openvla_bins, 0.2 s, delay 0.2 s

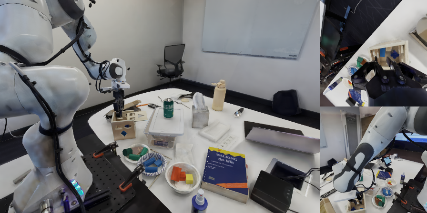R -261 54 995, -3 99 14, 9 -13 99, 38. Camera 646, -2 -89 -45

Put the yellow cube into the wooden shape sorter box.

145 133 112 134 129 125 140
